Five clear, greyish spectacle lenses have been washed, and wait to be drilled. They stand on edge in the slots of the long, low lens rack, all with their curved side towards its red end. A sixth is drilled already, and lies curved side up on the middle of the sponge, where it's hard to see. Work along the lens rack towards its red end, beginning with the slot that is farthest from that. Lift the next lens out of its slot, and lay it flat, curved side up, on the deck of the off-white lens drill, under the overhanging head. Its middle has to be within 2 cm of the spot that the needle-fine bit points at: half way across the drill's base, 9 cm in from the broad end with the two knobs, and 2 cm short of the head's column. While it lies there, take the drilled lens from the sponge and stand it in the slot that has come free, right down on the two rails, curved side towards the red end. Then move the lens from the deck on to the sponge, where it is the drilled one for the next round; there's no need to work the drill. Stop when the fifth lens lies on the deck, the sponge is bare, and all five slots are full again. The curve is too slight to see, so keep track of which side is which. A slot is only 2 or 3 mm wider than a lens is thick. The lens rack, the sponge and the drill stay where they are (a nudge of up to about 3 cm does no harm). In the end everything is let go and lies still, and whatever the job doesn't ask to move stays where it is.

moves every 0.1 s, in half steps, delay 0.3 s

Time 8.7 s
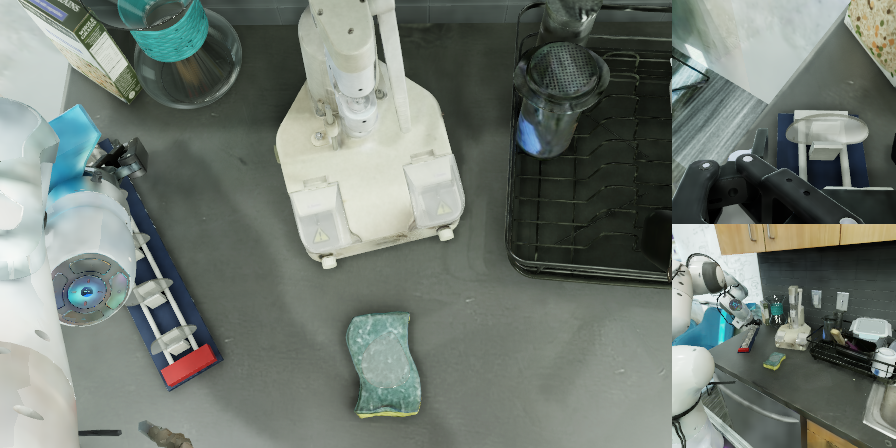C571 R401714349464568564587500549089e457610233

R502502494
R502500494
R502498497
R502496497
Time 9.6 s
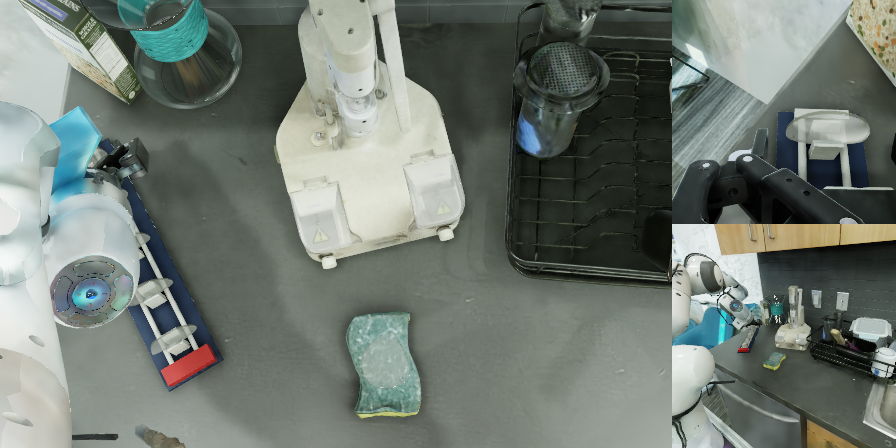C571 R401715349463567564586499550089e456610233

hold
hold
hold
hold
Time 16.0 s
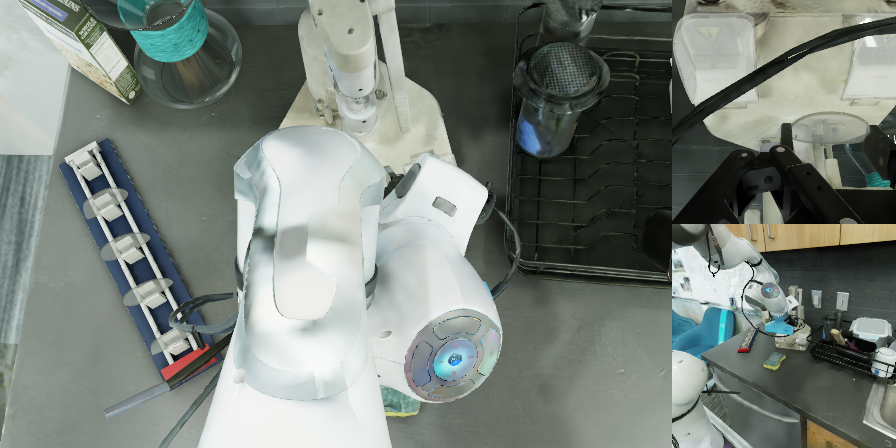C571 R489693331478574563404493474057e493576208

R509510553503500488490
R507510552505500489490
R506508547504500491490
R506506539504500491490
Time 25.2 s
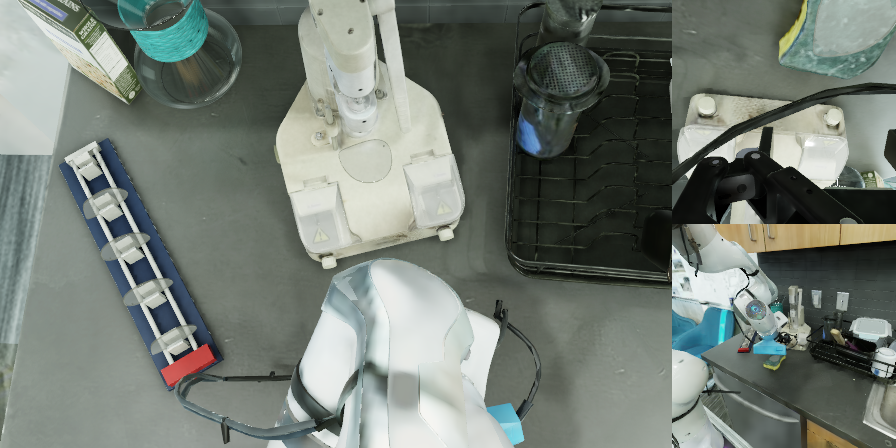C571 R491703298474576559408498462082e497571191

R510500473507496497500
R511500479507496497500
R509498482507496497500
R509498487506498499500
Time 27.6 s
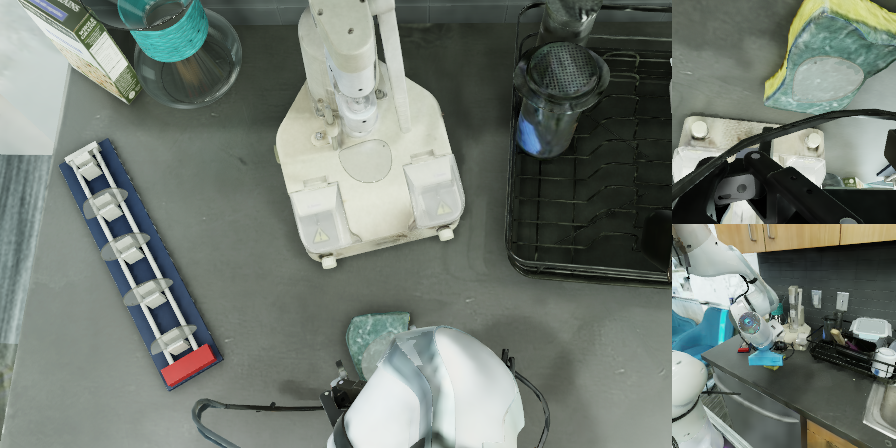C571 R491707290472574561409500458082e498570186

hold
hold
hold
hold
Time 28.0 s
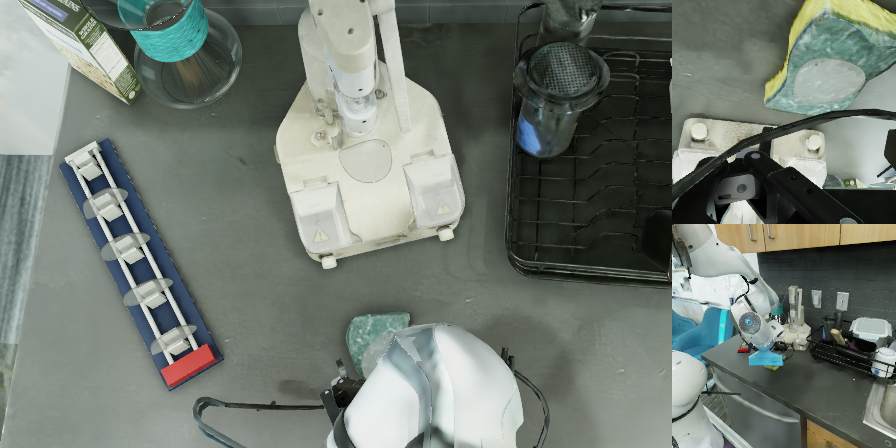C571 R492707290472574561409500458082e498570187

R502508494
R502518489
R502526489
R500532488
R498532492
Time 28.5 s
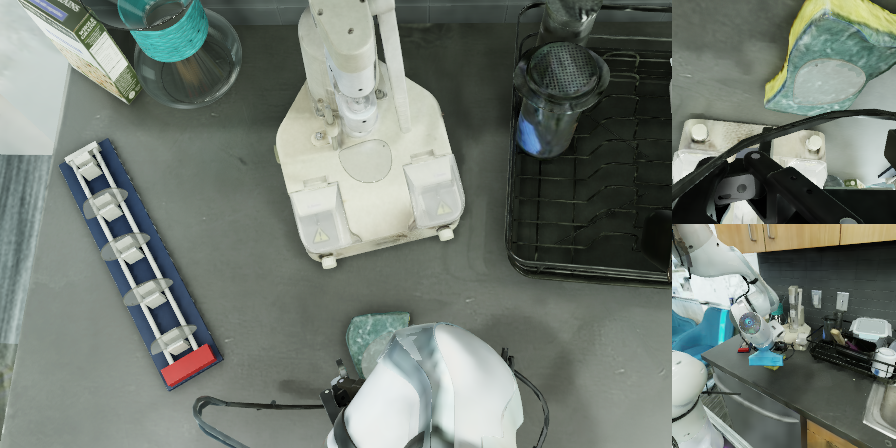C571 R492708290472574561409500459082e498570188

R498524496
R498520499
R497516501
R498514503
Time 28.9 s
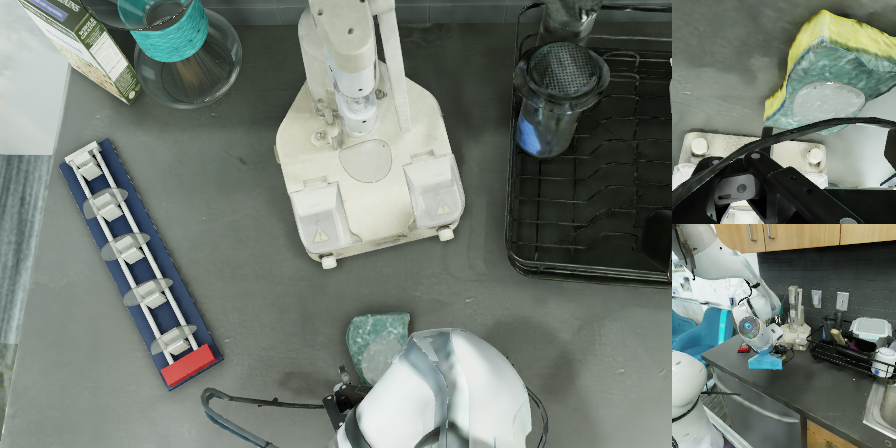C571 R492712288473575560409500459082e497571191

R499514502
R499514502
R499510502
R499506502
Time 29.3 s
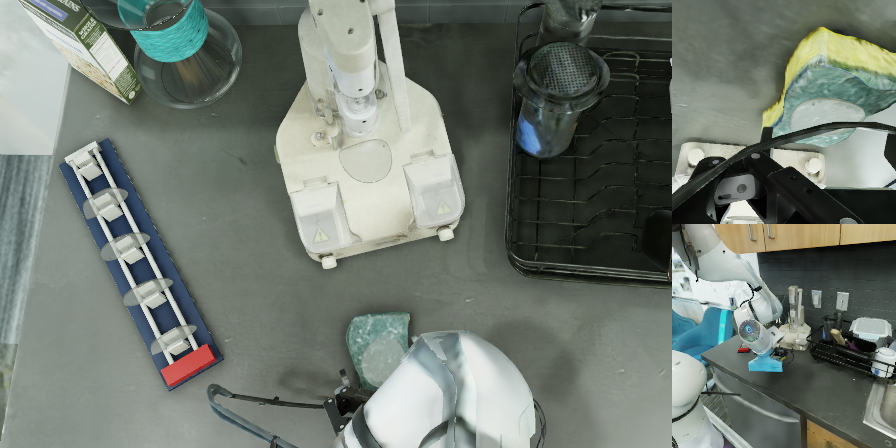C571 R492714288473575560409500459082e497571193

R500502504
hold
hold
hold
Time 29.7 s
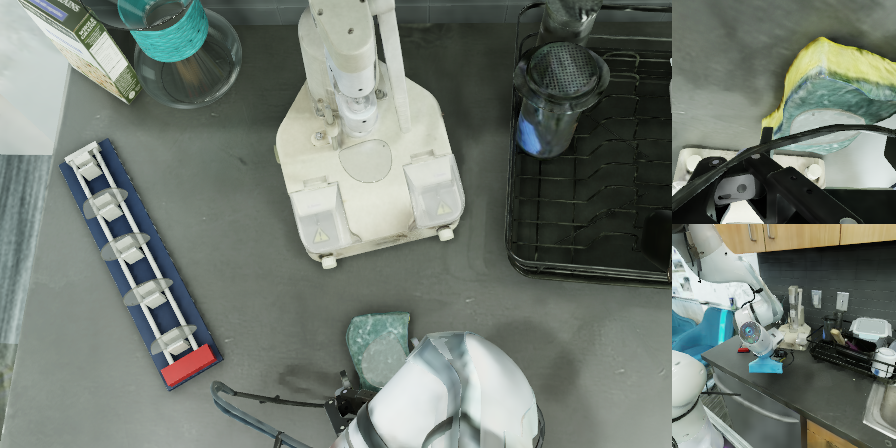C571 R492715288473575560409500459082e497572195

hold
hold
hold
R501502498500500500493
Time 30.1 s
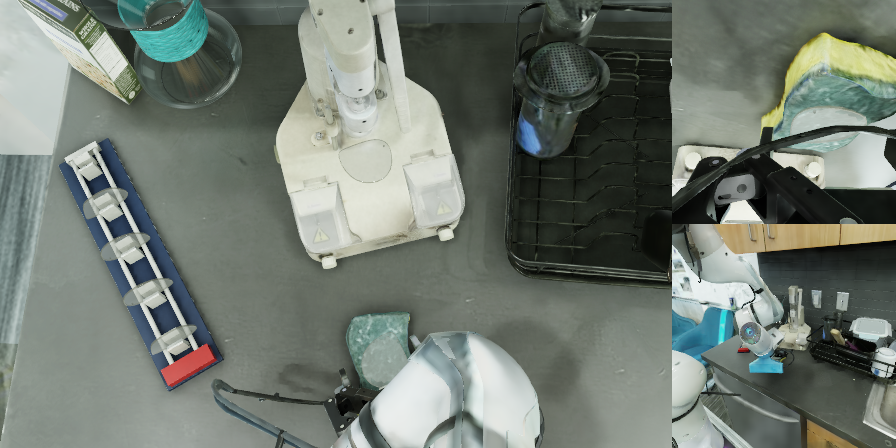C571 R492715289472574561409500458082e497572195

R501502498500500500493
R501502498500500500486
R500502500500500500492
R498502499500500500485
R498502499500500500492
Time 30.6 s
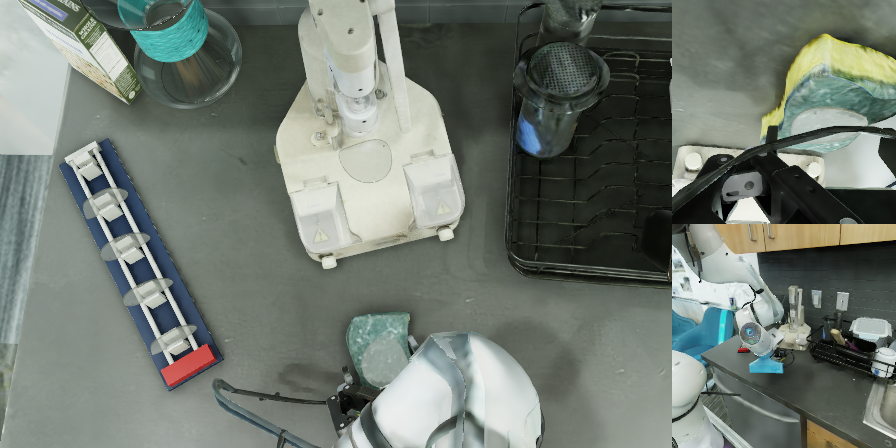C571 R492716289472574561409500459075e497572195

R498500499500500500492
hold
hold
hold
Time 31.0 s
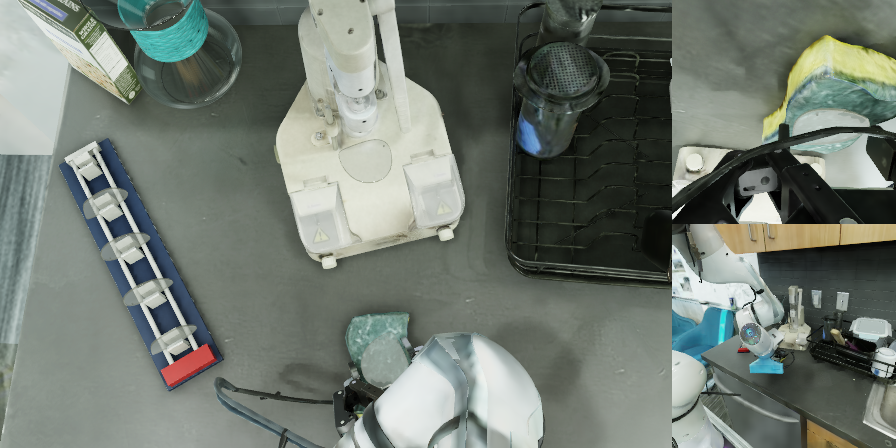C571 R492716289472574561409500459060e497572195

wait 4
R498500499500498500492
R498500499500498500492
R498500499500498500492
hold
hold
hold
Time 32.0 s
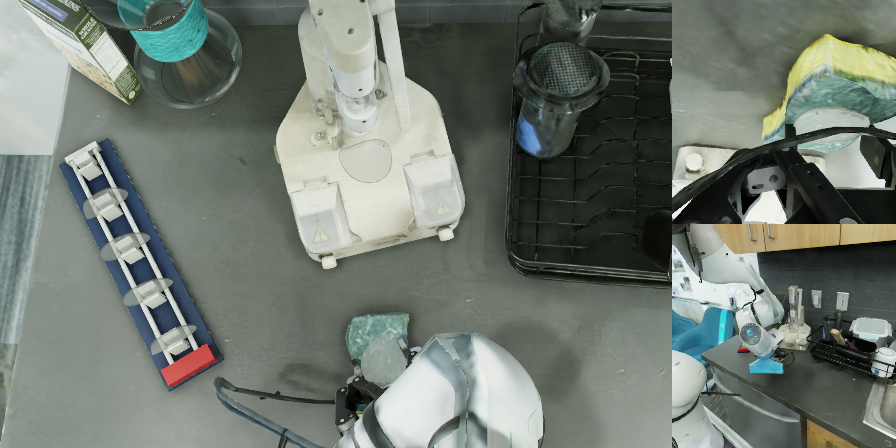C571 R492716289472574561409500459052e497572195

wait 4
R501500498500500500460
R501500498500500500460
R501500498500500500460
R501500498500500500460
R501500498500500500460
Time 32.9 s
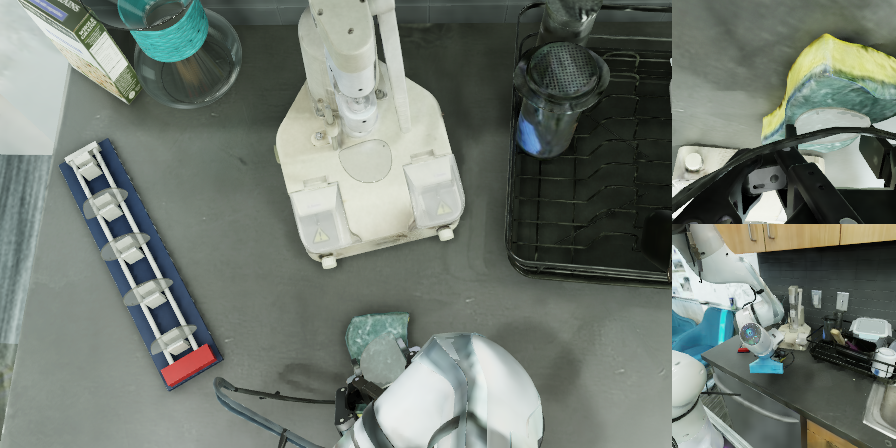C571 R492716289472574561409500458050e497572195

R501500498500500500460
hold
hold
hold
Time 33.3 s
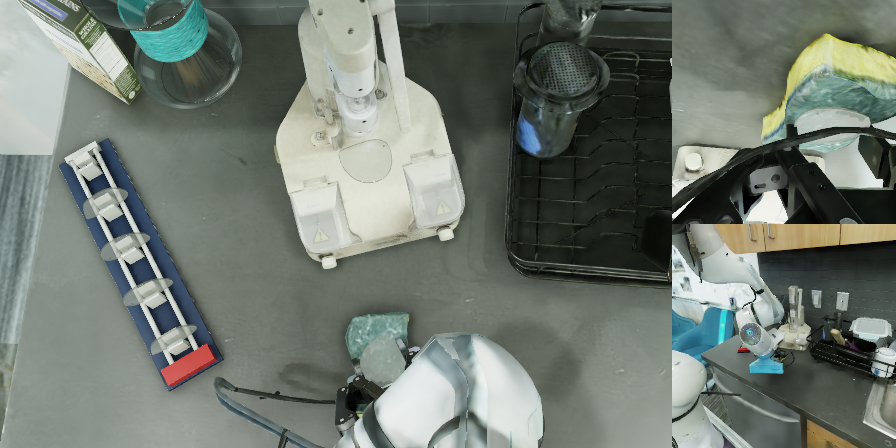C571 R492716289472574561409500458050e497572195

hold
R498484499
R498470499
R500452500
R500434500
R498438499
R497448498
R495464492
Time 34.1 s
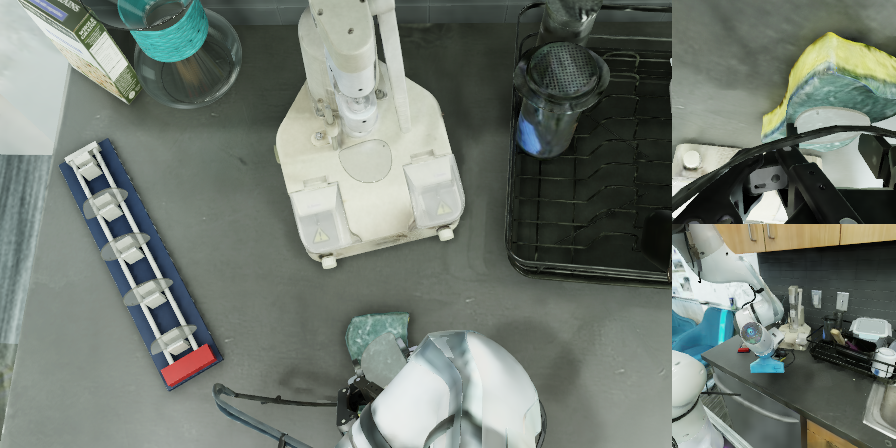C571 R492714289471575560410501456050e497572193

R497476491
R498482492498504503490
R498482496498504503490
R497482498
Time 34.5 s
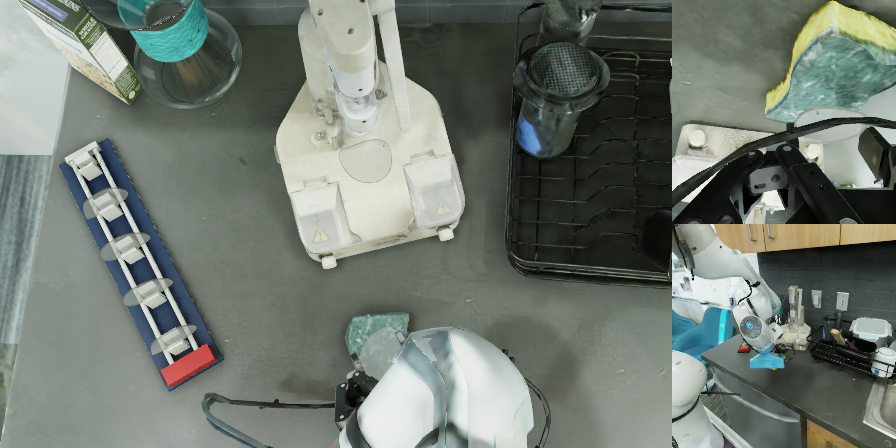C571 R492710289472574561410501456050e498571189

R497484498
R497490498
R499496497
hold
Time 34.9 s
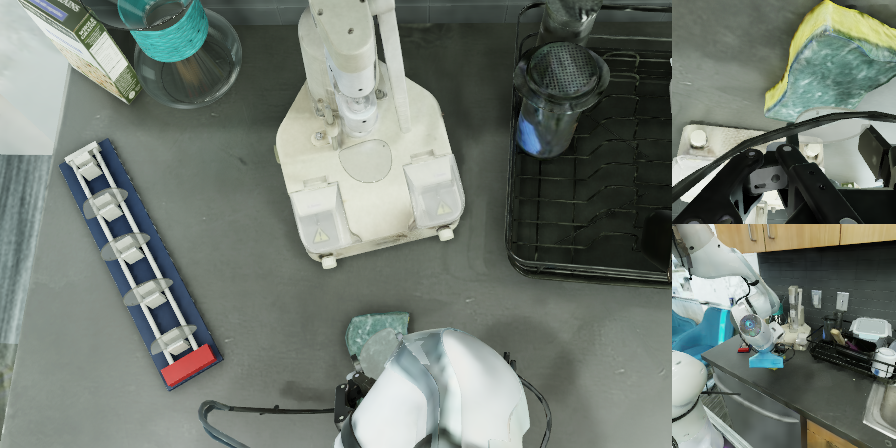C571 R492708289472574561409500458050e498570187

R500504500
R499504502
R501504503
R501504503
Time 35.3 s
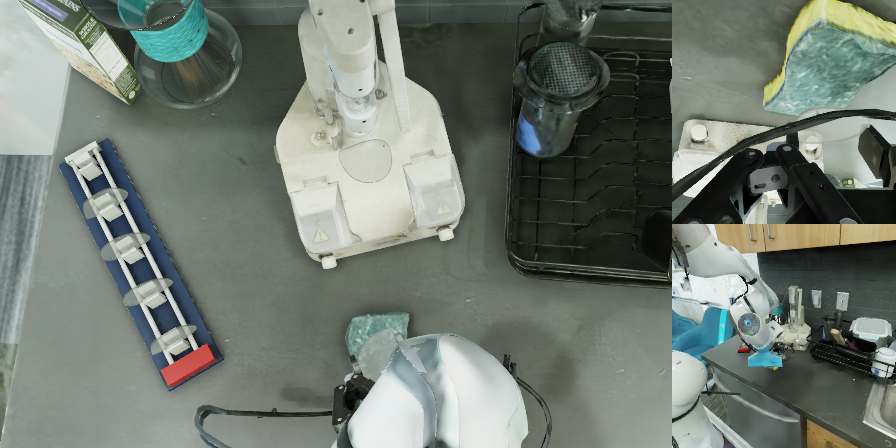C571 R492707288472574561409500458050e498570185

R501504503
R501504503
R502504504
R503504502
R503504502
R503504502
R503504502
R503504502
R501504503
R501504503
R501504503
R500502504
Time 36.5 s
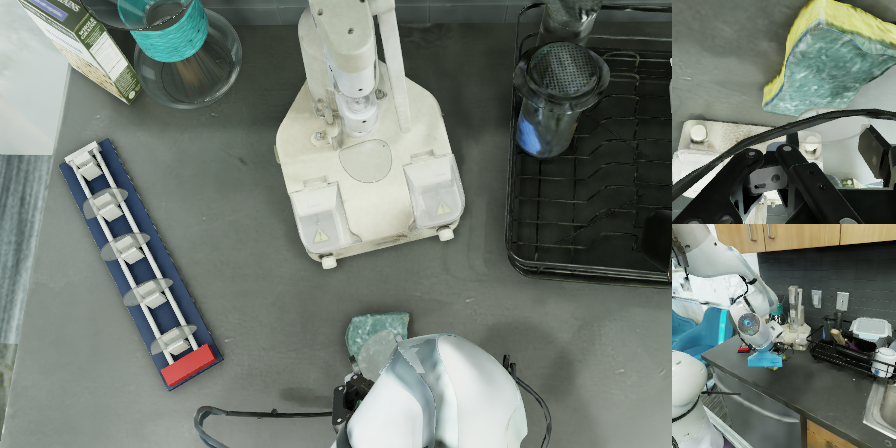C571 R492707288472574561409500458050e498570186

R500500504
R500500504
R500498504
hold
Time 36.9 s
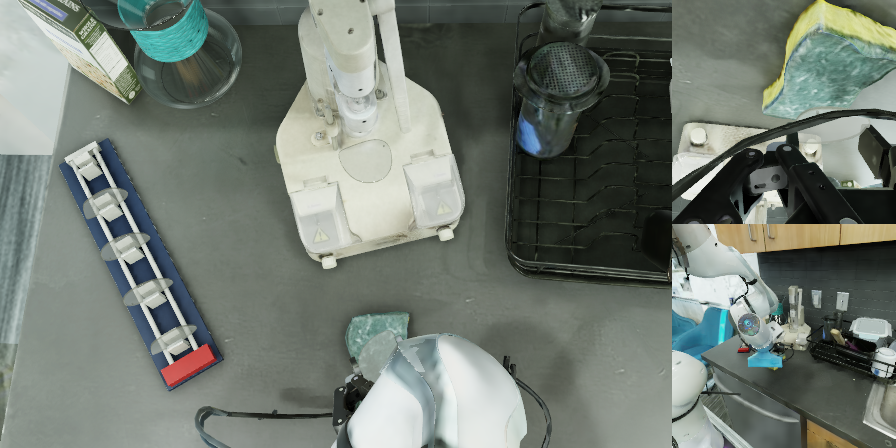C571 R492708288472574561409500458050e498570186

hold
hold
hold
hold
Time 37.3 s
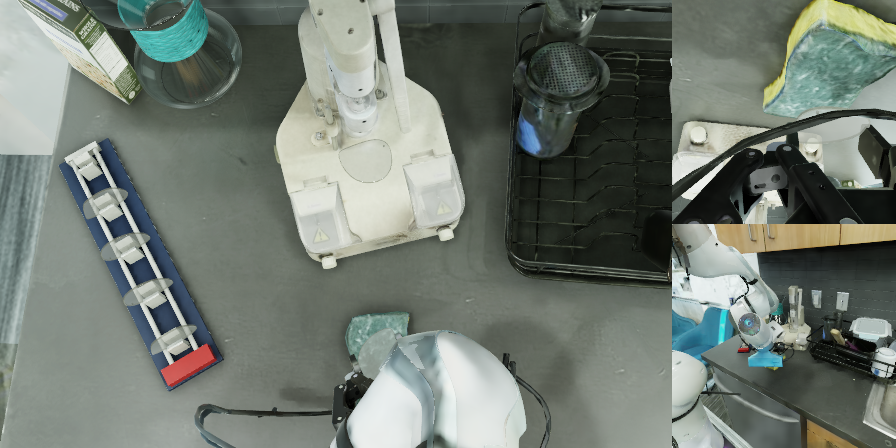C571 R492707289472574561409500458050e498570186

R488498507
R477494514499502502490
R454486530494506510490
R435482542489510517490
R425482547481514526490
R422482547475518532490
R429486545473522535490
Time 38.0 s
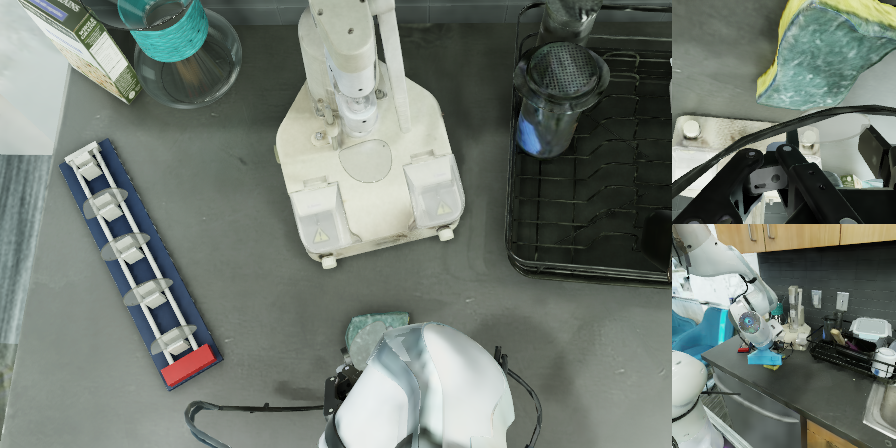C571 R487705292469573561409495460050e497570187

R434486543470524535490
R438488541470526535490
R435486542470528535490
R434486541470528535490
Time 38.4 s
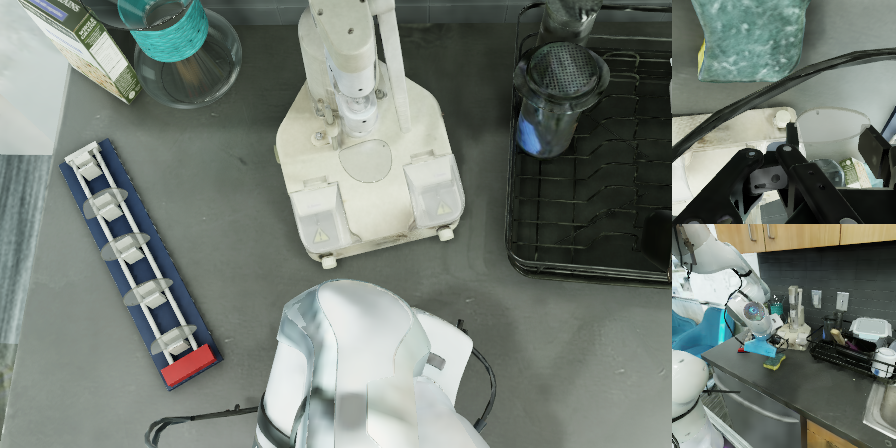C571 R476702299461575554408474471050e495571191

R434486541471528534490
R435486542471530534490
R435488542470532533490
R438488541471532531490
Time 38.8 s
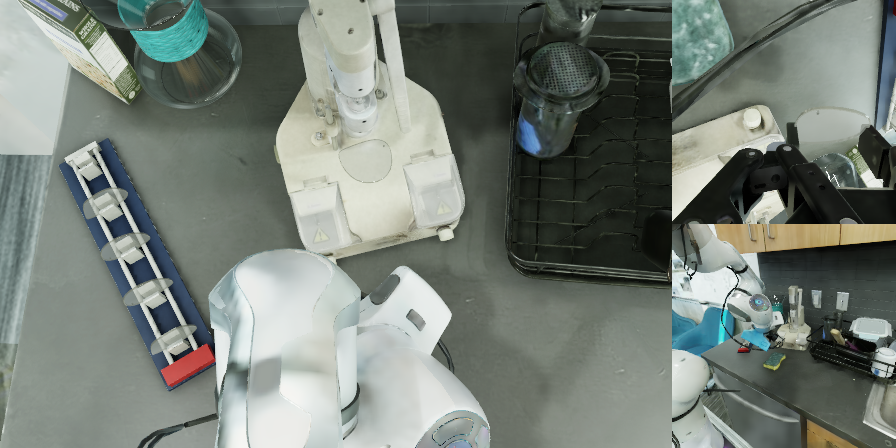C571 R467700305455575548412454490050e494572194

R438488541471532531490
R438490541471534531490
R438490541469534530490
R440492542470536528490
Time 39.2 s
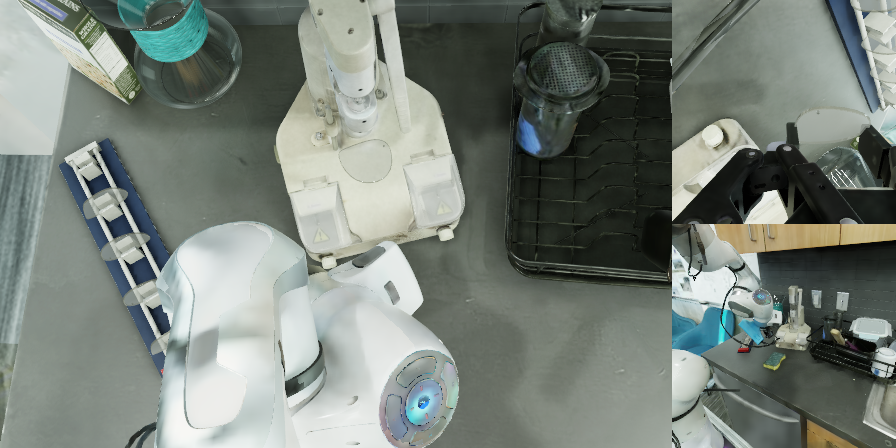C571 R458698310451575545421440513050e492573198

R440492542471536527490
R441492540473536528490
R442492539473536528490
R444494540472538525490
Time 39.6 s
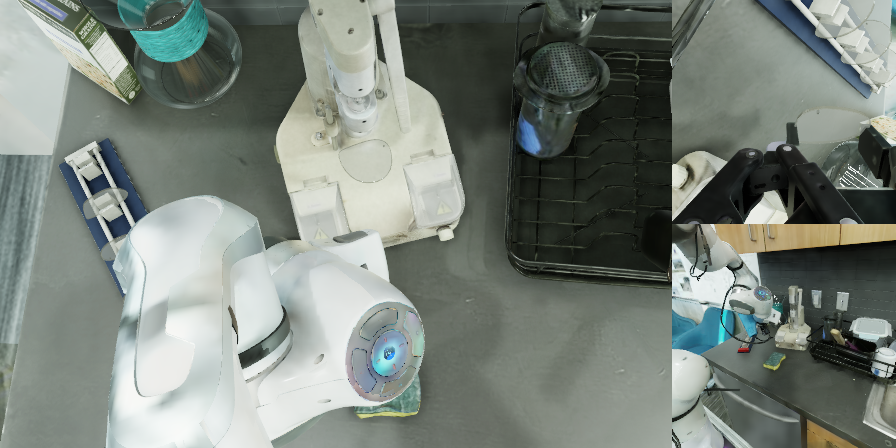C571 R450696316447574543435433537050e489575203

R445494541472538525490
R445494541473540523490
R448494540475540524490
R450496541476542523490
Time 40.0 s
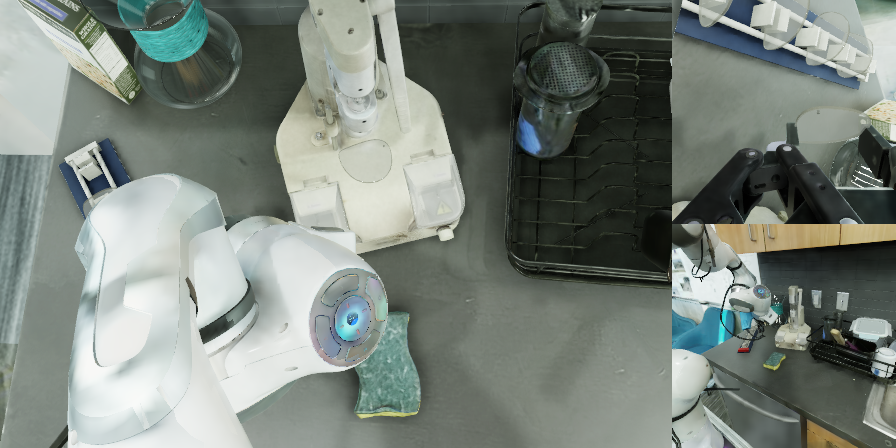C571 R441695321445572542455432558050e487577207

R450496541476542523490
R450496541476544523490
R450496541478544524490
R450498541478546524490
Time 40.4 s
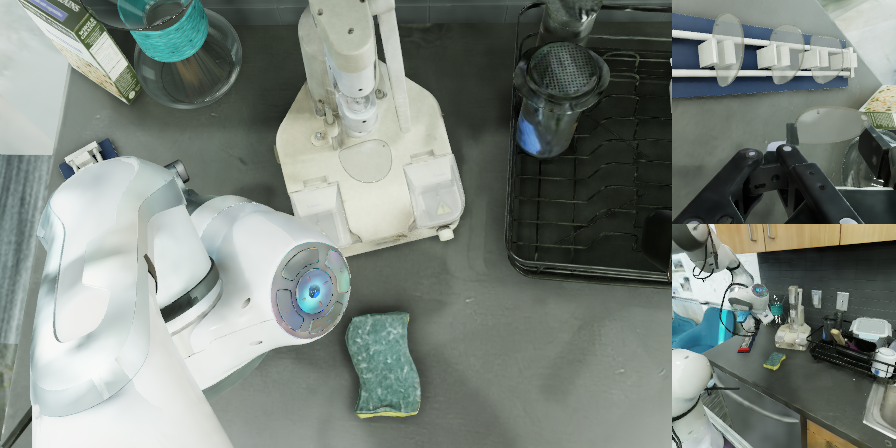C571 R434695326444571543476437574050e484579211

R452498541478546524490
R452498541479548525490
R452498541479548525490
R452498541482548524490
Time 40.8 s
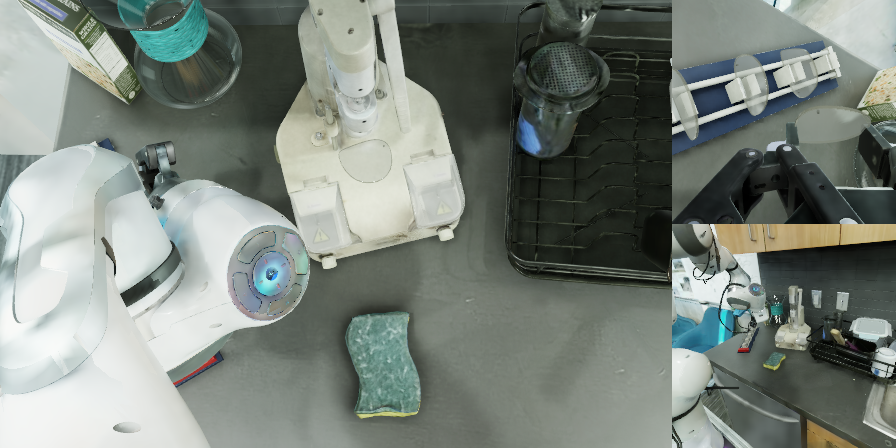C571 R427695330446571545500447585050e481581215

R451498540482550524490
R452498538482550524490
R452498538482550524490
R455500537484550525490
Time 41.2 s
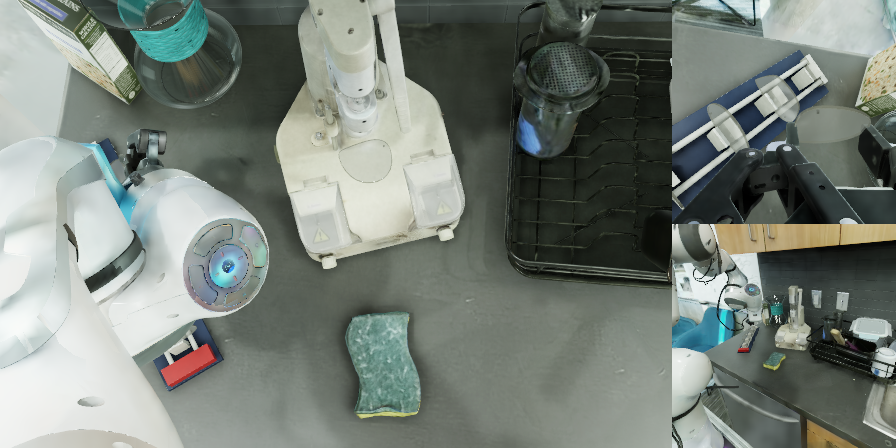C571 R420695335448570549526458587050e477585218

R455500537484550525490
R456502538484550525490
R457502537484550525490
R455504537485550526490
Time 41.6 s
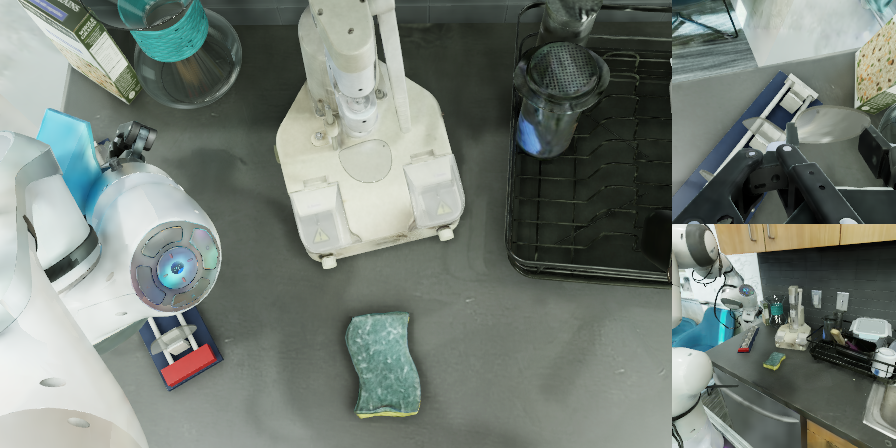C571 R414695340452569554550471582050e473588222

R455506537485550526490
R453512536488546523490
R456516536490542520490
R462518530493532515490
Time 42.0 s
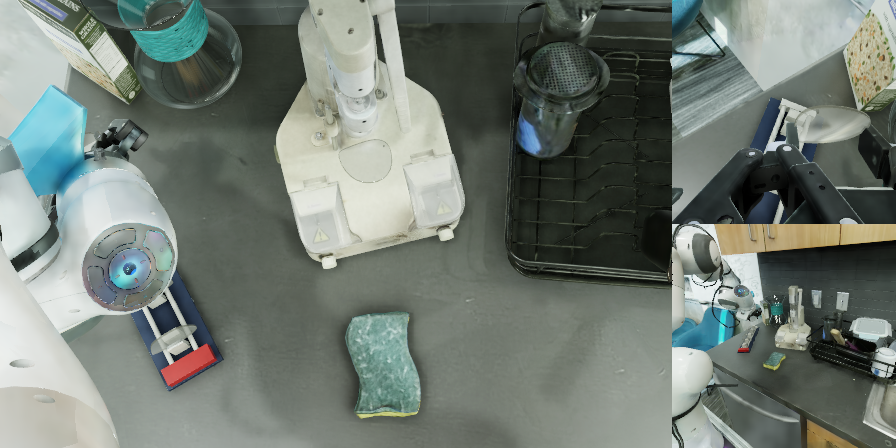C571 R408696344456568559571486569050e469593225

R474520522496524509490
R485520516498518506490
R494518510500514504490
R496514509503510502490
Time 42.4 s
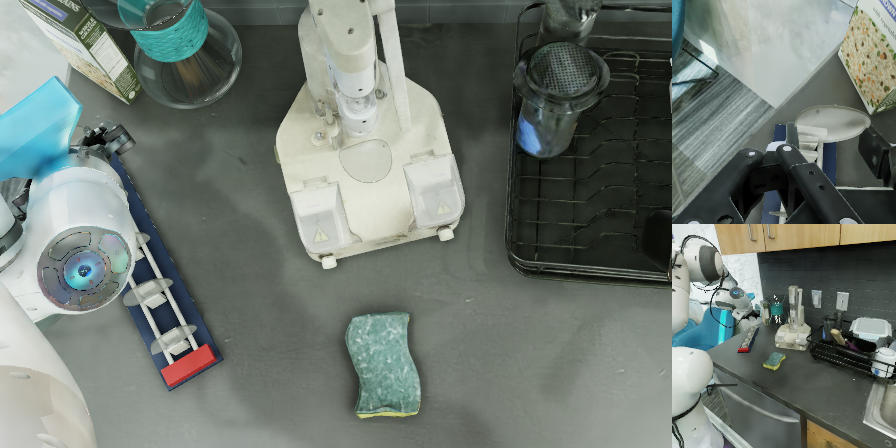C571 R402699348460568562582497556050e465599229

R496510507504506500490
R491508506e473514494
R490508505
R491504506
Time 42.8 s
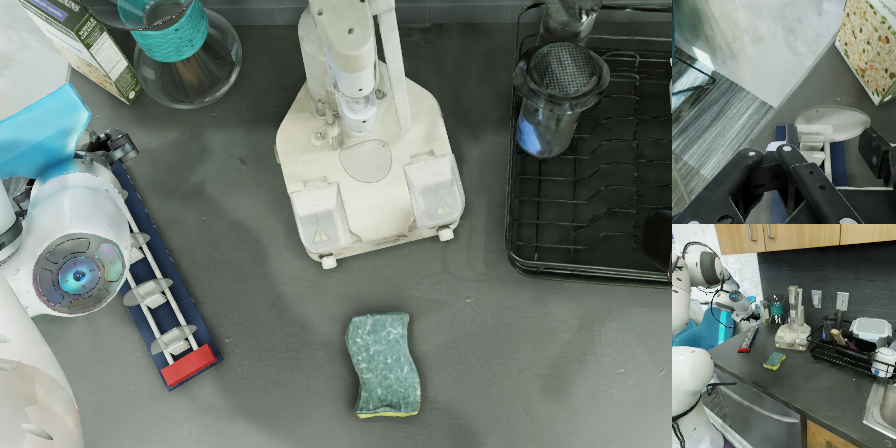C571 R403704349463568563586501550050e461602230

R494498506
R494494506
R493490503
R492490502
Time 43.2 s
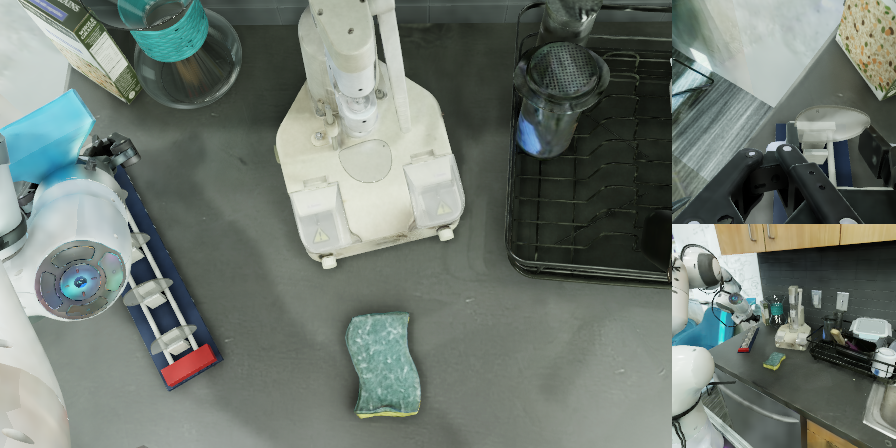C571 R402706349463568563587501549050e459604230

R492490502
R493490500
R496494500
hold
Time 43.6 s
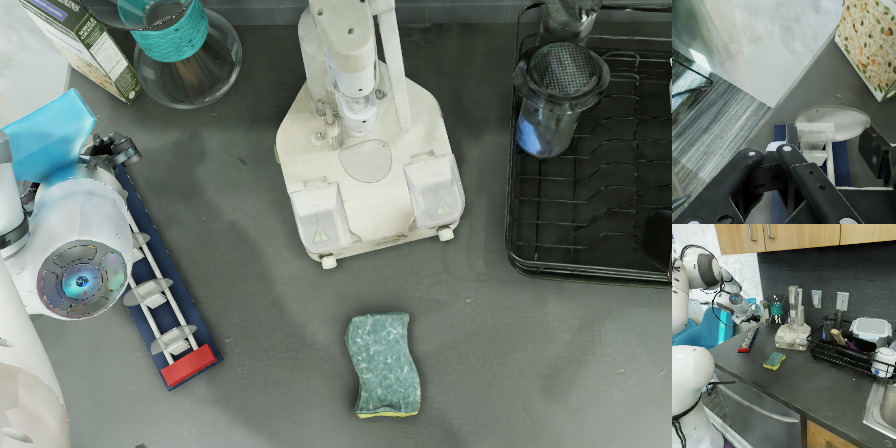C571 R402706349463567564587501550050e459604230

hold
hold
hold
hold
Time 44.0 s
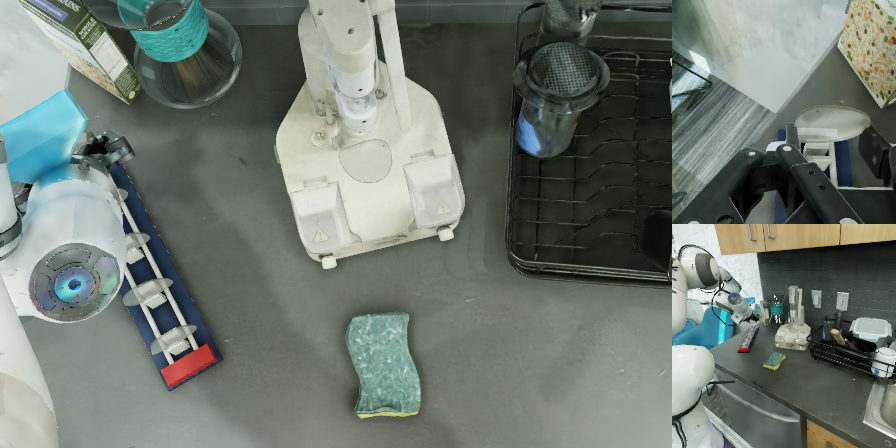C571 R401705349463567565586499550050e458604229

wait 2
R501512498
R501522498
R501530498
R501532498
R498528499
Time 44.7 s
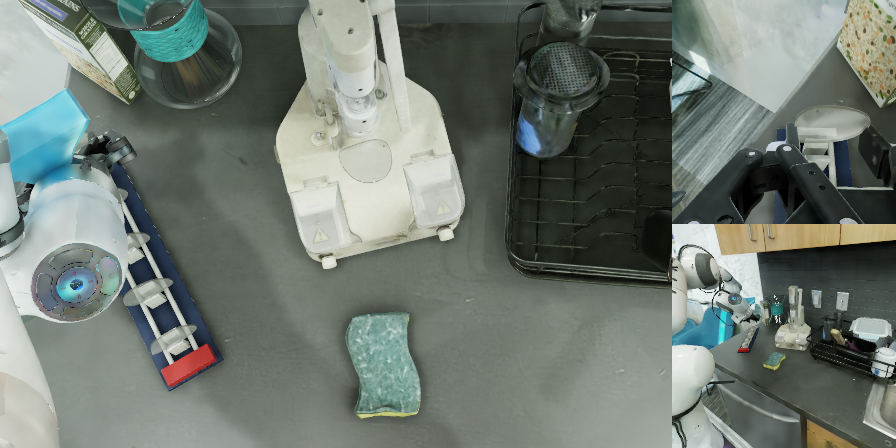C571 R401705349462567564586500550050e457605229

R497518501
R497516501
R498514503
R498514503
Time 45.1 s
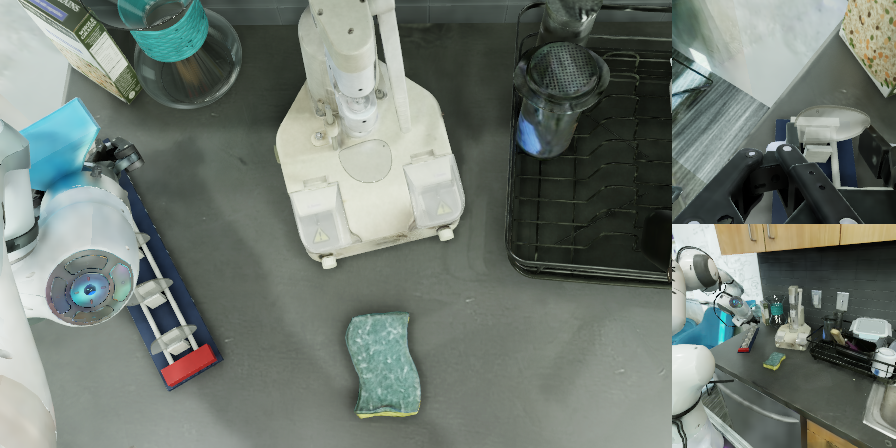C571 R402710349462567564586500551050e455606229

R498516503
R499516502
R499512502
R499508502
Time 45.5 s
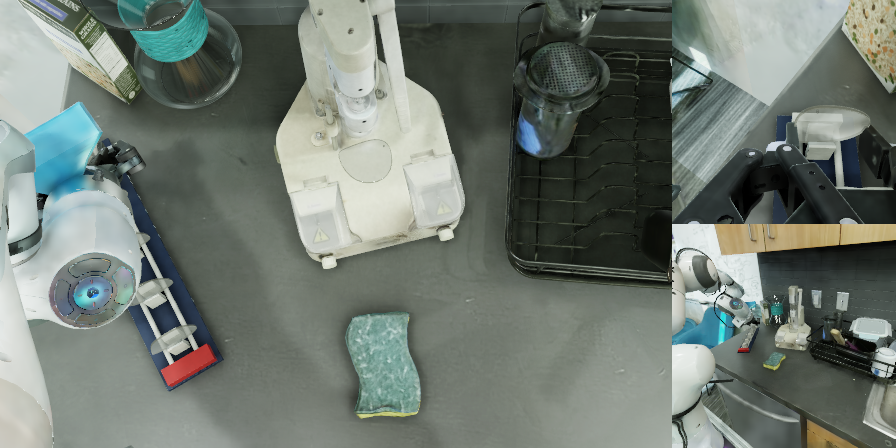C571 R401712349462567564586500551050e454607229

R499504502
R499504502
R499504502
hold
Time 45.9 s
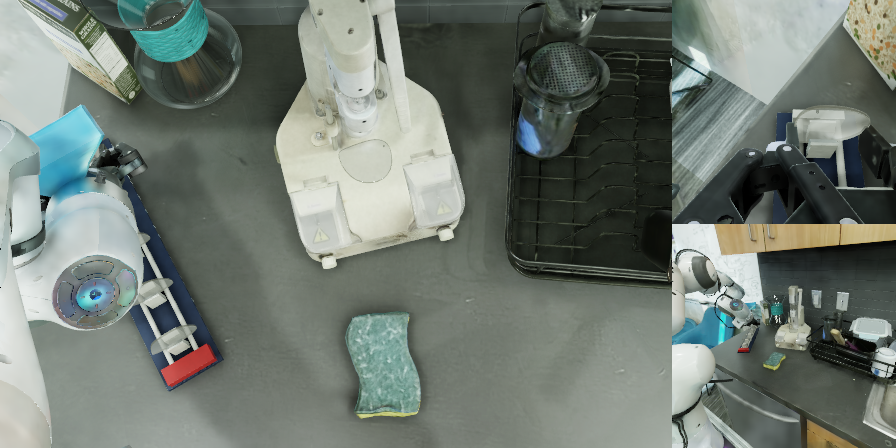C571 R401713349462567564586500551050e453608229

hold
hold
hold
hold
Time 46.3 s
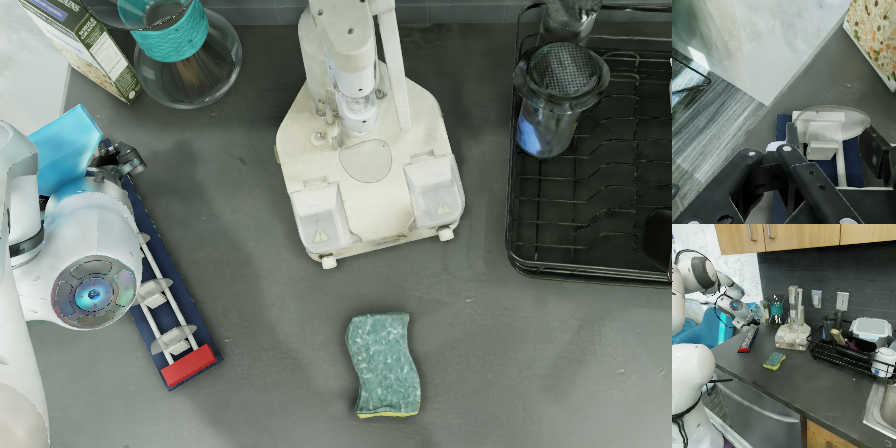C571 R401713349462566565586500551050e453608229

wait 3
R501502498498502499532
R501502498498502499532
R501502498498502499532
R500500500498502499524
R499478502499502502511
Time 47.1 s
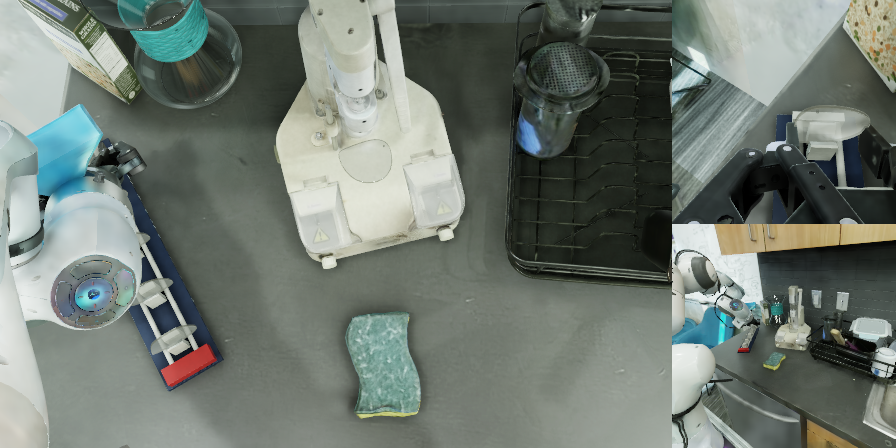C571 R401713349463567565586499551058e453608229

R498458503
R500428504504492498500
R503404502508484495500
R514396497513472491500
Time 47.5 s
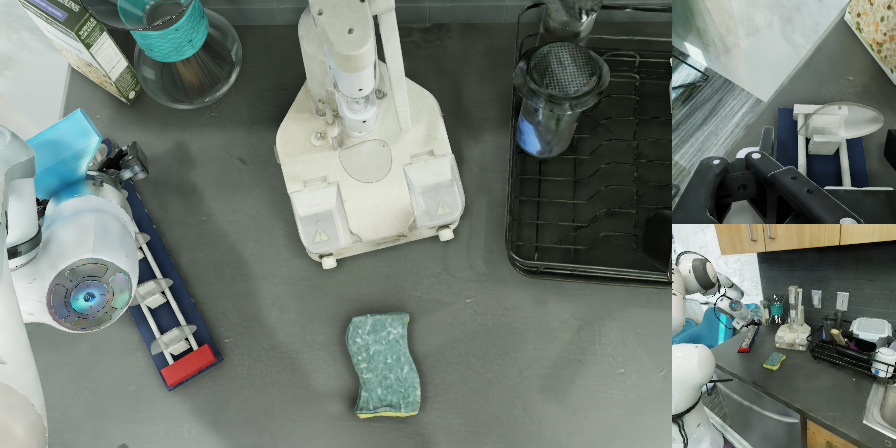C571 R401714349464568564587499550082e453609230

R525400487516462486500
R538422474516454482500
R541442462518448479500
R545458455520444477500
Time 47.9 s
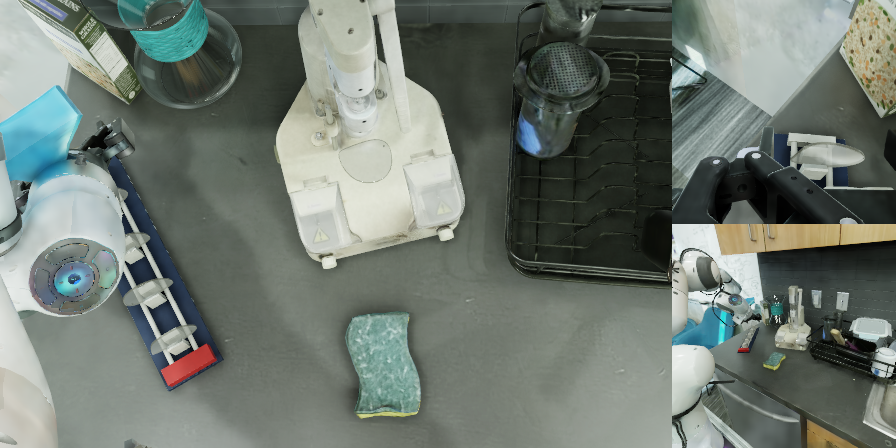C571 R401703353462565566582491556082e458605230

R550464456521444475500
R554466456522446474500
R556468457523448475500
R555468455523448475500
